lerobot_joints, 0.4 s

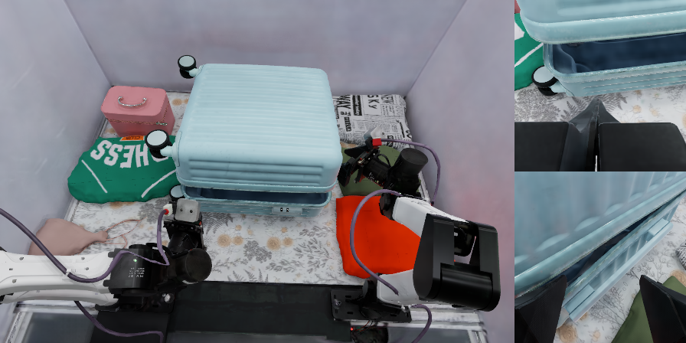R joints -10 84 32 37 -55 -10, 370 -233 152, 69 71 -17, 71 -70 -4, 79. L joints -84 47 29 -27 -69 -43, 171 141 174, 96 -13 -25, -14 -99 0, 0. Camera -97 -3 847, 51 0 -86, 3 -100 1
{"right_j1.pos": -9.8, "right_j2.pos": 84.4, "right_j3.pos": 31.8, "right_j4.pos": 37.3, "right_j5.pos": -54.7, "right_j6.pos": -9.5, "right_grip.pos": 88, "left_j1.pos": -83.6, "left_j2.pos": 47.0, "left_j3.pos": 28.9, "left_j4.pos": -26.7, "left_j5.pos": -69.4, "left_j6.pos": -42.9, "left_grip.pos": 0}

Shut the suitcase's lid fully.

{"right_j1.pos": -13.6, "right_j2.pos": 89.3, "right_j3.pos": 29.4, "right_j4.pos": 39.4, "right_j5.pos": -60.6, "right_j6.pos": -17.0, "right_grip.pos": 90, "left_j1.pos": -83.6, "left_j2.pos": 47.0, "left_j3.pos": 28.9, "left_j4.pos": -26.7, "left_j5.pos": -69.4, "left_j6.pos": -42.9, "left_grip.pos": 0}
